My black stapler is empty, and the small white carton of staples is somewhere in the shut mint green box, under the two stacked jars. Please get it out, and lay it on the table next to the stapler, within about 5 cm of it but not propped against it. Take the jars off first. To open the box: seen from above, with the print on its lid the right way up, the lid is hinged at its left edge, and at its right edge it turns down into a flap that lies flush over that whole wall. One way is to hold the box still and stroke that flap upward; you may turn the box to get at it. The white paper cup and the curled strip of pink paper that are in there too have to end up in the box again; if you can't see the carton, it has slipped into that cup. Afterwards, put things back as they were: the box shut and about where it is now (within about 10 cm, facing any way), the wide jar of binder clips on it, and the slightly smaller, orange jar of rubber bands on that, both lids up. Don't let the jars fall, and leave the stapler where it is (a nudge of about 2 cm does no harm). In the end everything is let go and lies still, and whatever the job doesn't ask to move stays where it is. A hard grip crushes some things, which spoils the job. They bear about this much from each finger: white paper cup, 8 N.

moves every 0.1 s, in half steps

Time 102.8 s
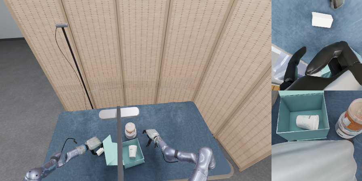C545 R518771384436576488481500598098e594694318 L426773363532593482554497584048e384677292

R492510526 L509480485482492471500
R492510526500502504500 L511480485482492471500
R491510523500502506500 L515480485484492471500
R491510523500500506500 L513482485484490471500
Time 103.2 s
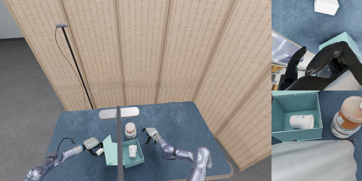C545 R517774389434574489483500598098e591697319 L428768360553581474547498588048e385678294

R492510526500502506500 L513482485482490471500
R493510524 L511484483482492471500
R491510523500500504500 L511484483484492471500
R491508523500500506500 L530470496491494483500
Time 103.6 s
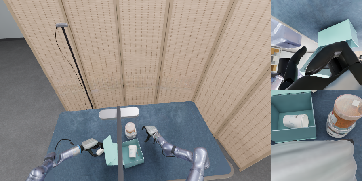C545 R517776395431572489484499599098e589701320 L431764357569565468541500591048e385681294

R491510521498502506500 L544458509
R493506516 L539458516
R493506514 L537462518
R493506518500500504500 L547458519502500502500
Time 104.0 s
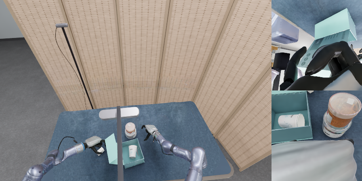C545 R516778398429570490485500599098e587703321 L440756359569565468541501591048e386674295

R493506516 L543462517
R493506514500500504500 L543470517
R491506515500502504500 L553472519e519468517
R493506512 L551474519502500502500e519474517
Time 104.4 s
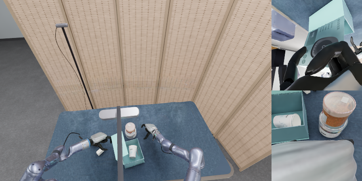C545 R516779401428569490486500599098e585705321 L449750362569565469541500591048e389668297

R491506511500500504500 L551484519
R493506516 L559490522
R493504512500500504500 L555488517
R491504509500500504500 L555500517500500502500
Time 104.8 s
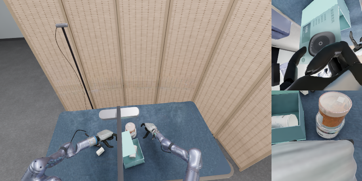C545 R515780404426567491487499599098e583708321 L460747365568566469541500591048e391666300

R493508512498502504500 L561508522
R495506512 L557506516
R487508517500500504500 L553516515502500500500
R484514525500500504500 L559528518
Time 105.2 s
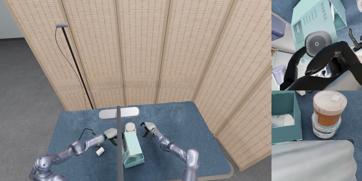C545 R514782408425565491488500599099e580711322 L472751370567568470542499591048e393672305

R485514519500500504500 L551524511
R483510513 L543532513498498500500
R483512513500502504500 L545544517500498502500
R485508511 L539538510
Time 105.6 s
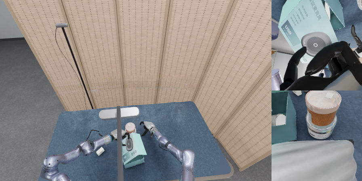C545 R511785412423564492490500599099e575715322 L482758372566569470542500591048e395684309

R483510509498500504500 L530546508498498502500
R485512513498500504500 L527558512
R485510509 L524552505
R488504501 L514548505500500502500
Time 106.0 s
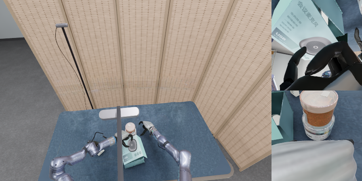C545 R510787414422562492490501600099e570718323 L487767374565570470541500591048e398695311

R494500500 L510554505
L504556500
L500550496500500500500
L500528498
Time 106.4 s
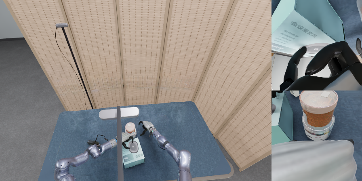C545 R509787414422562492490501599099e570718323 L488777375565571471542500591048e401703312

L500510498
L494476506500498500500
L489448511500496500500
L472448532500486494521
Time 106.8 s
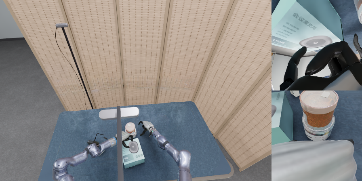C545 R509787414422562492490500599099e570718323 L487771376566570472540499592049e399701311

L457470547499478492521
L449486549497476492511
L453482551499476490527
L453484553499476490526
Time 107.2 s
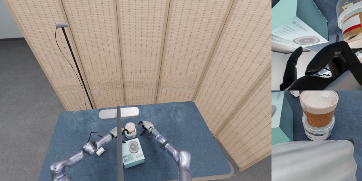C545 R509787414422562492490500599099e570718323 L478767385573566481526498596071e397701308

L453486551499476490513
L455502551499474490519
L457520553497472488518e511560481
L470522536497478490510
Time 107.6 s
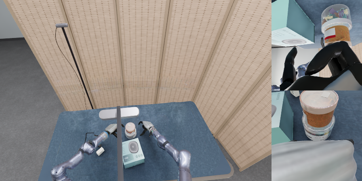C545 R509787414422562492490500599099e570718323 L468768397580560496506498600096e398710305

L480534529499480492500
L484552529499478490500
L482562525497478490500
L491548519499482492500
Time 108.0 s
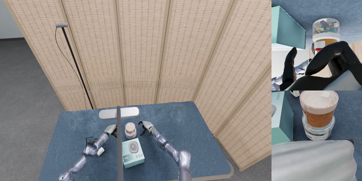C545 R509787414422562492490500599099e570718323 L465777403583555507492499600097e404722302

L495536516500486492500
L495532512498488494500
L493526510498492496500
L500518508500494496500
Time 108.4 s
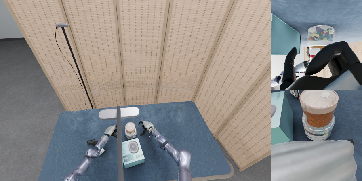C545 R509787414422562492490500599099e570718323 L464783405584552513485499599097e409728301

L500516506500494498500
L502514506500494498500
L496516506498494498500
L498514504e508500506
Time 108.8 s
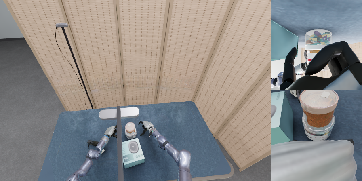C545 R509787414422562492490500599099e570718323 L463786406584551516481500598097e412731300

L500512506500496496500
L502508502
L502504500
hold
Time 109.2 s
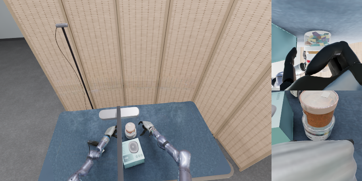C545 R509787414422562492490500599099e569718323 L464787407585550518480500598097e413730302

hold
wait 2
R482514499 L514510507498508508500
R462526498 L527520516497516516500
R450526493 L535518518501522520500
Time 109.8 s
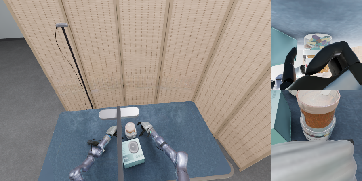C545 R504790414422562492490500599099e565721322 L467790409583555511486501599097e416726308

R456520493 L535516516501524520500
R466512496 L535512512501516514500
R470508496 L537510510501508510500
R474504500 L538512502
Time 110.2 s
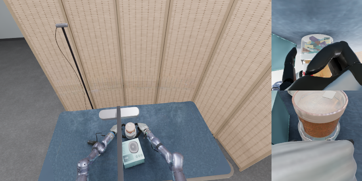C545 R497792413422562491489501599099e558724322 L474793411579562504495500600097e423720316

R480504501 L532508500
R482502499 L522504499
R492500500500502500495 L512504499500500500495
R498500502502502500495 L508502499500500498495
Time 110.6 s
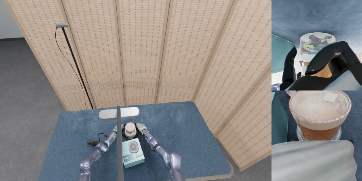C545 R494793412422562491490501599099e555724321 L478793411579562504495500600097e426721317

R500498502502500500489 L504502500500500500489
R502502500500500500489 L502502500500500500489
R502502500498500500489 L502502498500500500489
R502502500500500500489 L500502498500500500489
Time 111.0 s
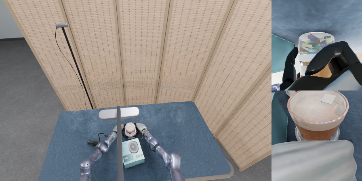C545 R494793413422562492490500599090e555725321 L478793412579562504495500600089e427721317

R502502498500500500495 L500502498500500500495
R500500498500500500495 L500502498500500500495
R500496500500500500495 L500496498498500500495
R500492500500500500505 L500492498498500500505
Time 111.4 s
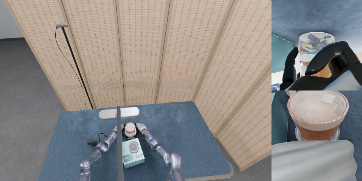C545 R494793412422562492490500599090e555725321 L478793411579562504495500600089e426721317

R500480500 L500482500
R502470502 L500472502
R500478504 L500478504
R500490504 L500492502
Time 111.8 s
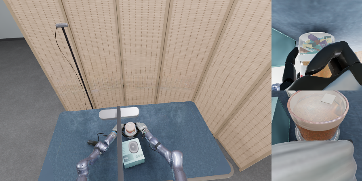C545 R495789412422562492490500599090e559721323 L479790411579562503495501600089e423721316

R498496502 L500496502
R498496502 L500496502
R498496502 L500496502
R498496502 L500496502
R500496502
R500496502
hold
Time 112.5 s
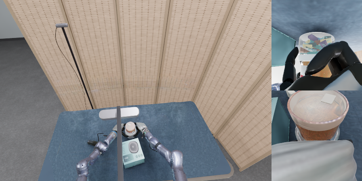C545 R494789412422562492490500599090e560720324 L478790411579562504495501600089e422721315

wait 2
R498466500 L500466500
R498432500 L500432500
R500416502 L500416502
R500418500 L500420500
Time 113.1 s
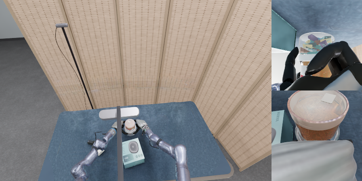C545 R494776413422562492490500599090e566709328 L478776411579562504495500600089e417723311

R501428490 L501430490
R499438480 L501440480
R503466456 L503466456
R504484436 L504486436
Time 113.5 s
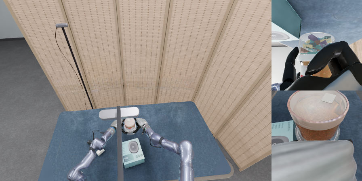C545 R495765406422562492490500600090e572699329 L479766405579562504495500600088e413726306

R503498456 L505500456
R503498458 L505500458
R504498440 L506500440e481520457
R503502450 L505504450e480510467
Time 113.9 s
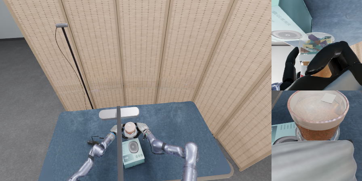C545 R496765396422562492490500600090e578699327 L479766394579561504494501600088e411732297

R503500450e516498493 L505502450
R502500436e521498489 L506500436
R503504448 L505504448
R503502450 L505502450
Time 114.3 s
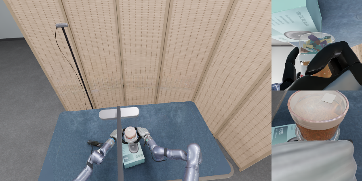C545 R496765385422562492490500600090e582700325 L480766384579562504495500600088e409735289

R504500438 L508500438502500500505e491514453
R503504448 L507504450e490508463
R503502456 L505502456
R501502456 L505500456
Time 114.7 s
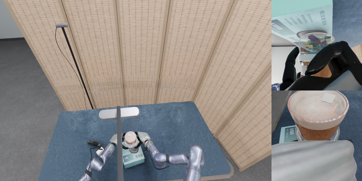C545 R497765375422562492490500600090e585702323 L481766373579562504494500600088e408738281

R501504458 L507504458
R502502466 L506502466
R499502480 L503500480
R499506486 L503506486
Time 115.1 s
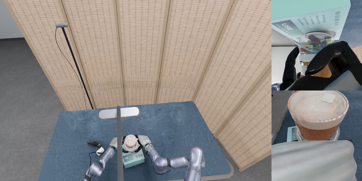C545 R498765369422562492490500600090e586704322 L481766368579562504494500600088e408739276

R499510484 L505508486
R501510484 L505510484
R499506488 L505506488
R498510494 L502508494
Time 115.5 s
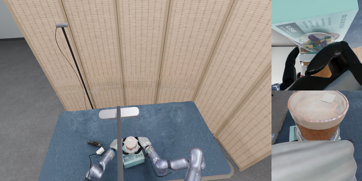C545 R498767367422562492490500600090e586705321 L481768365579562504494500600088e409740273

R498514498 L502512498
R498516498 L504516500
R498510498 L504510500
R498504498500500500518 L502504500500502500519
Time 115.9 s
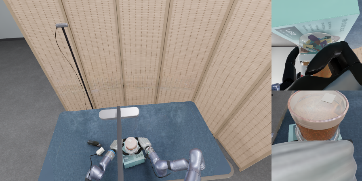C545 R498769367422562493490500600090e586707320 L482770365579561504495500600089e410741272

R498504498500500502518 L502502498500502500519
R498504498500500502508 L502502498500500500509e506504498
R500504498e498496504
R500504498e498494504
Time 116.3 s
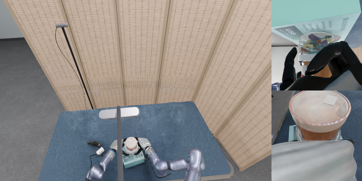C545 R497769366421561492490500600097e586708320 L482770365579561504495500600096e410741272

hold
hold
hold
hold
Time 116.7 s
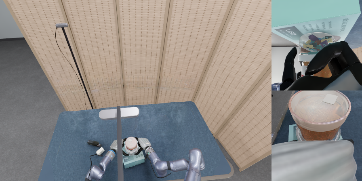C545 R498769366421561492490500600097e586707320 L482770365579561504495500600096e410741272

hold
hold
hold
R524492503 L476492499
R548484505 L452484499
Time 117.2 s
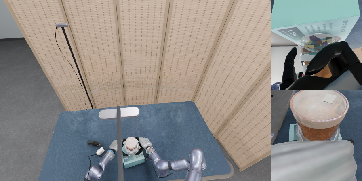C545 R501768367421561493491500600097e588705319 L479769365579562504495500600096e407739271

R560480506 L440476502
R556478503 L442474498
R556472505 L442470498
R552472503 L444470499
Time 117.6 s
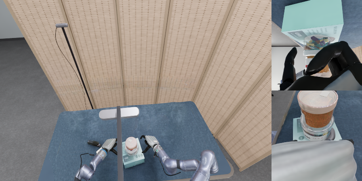C545 R512764368421561493491500600097e597697314 L468765364579562504495500600096e397731269

R546474503 L454472499
R524486499 L476482499
R518488499 L480484499
R518486497 L480482499
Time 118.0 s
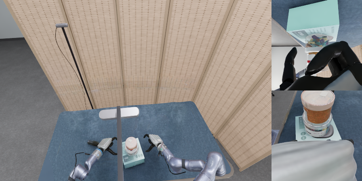C545 R519760369421561493491500600097e602691309 L461761364579562504495500600096e390723268

R522486501 L476484501
R514488499 L482486501
R510490499 L484488501
R510492499 L486490501
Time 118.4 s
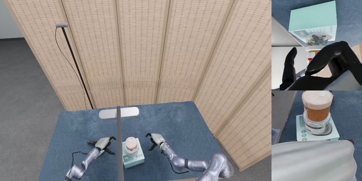C545 R523758369421561493491500600097e604687306 L457759364579562504495500600096e387719267

R510492499 L486490501
R512492501 L486490501
R510492501 L488490501e494492496
R506496500 L494492502
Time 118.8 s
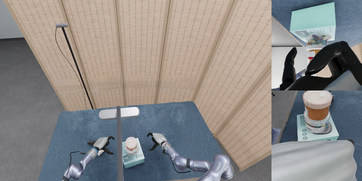C545 R525757369421561493491500600097e606685305 L455758364579562504495500600097e386716266

L498496502
hold
hold
hold
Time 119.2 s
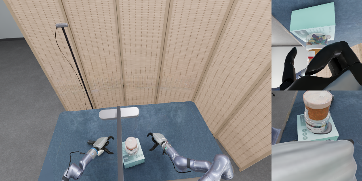C545 R525757369421561493490500600097e606685304 L454758364579562504495500600097e386716266

hold
hold
hold
hold
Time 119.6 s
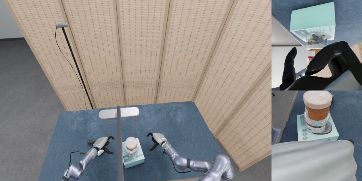C545 R525757369421561493490500600097e606685304 L455758364579561504495500600097e386716266

hold
hold
hold
hold
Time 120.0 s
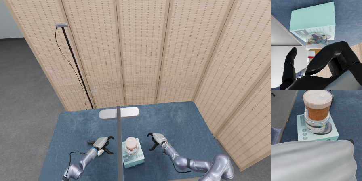C545 R525757369421561493490500600097e606685304 L455758364579561504495500600097e386716266

done
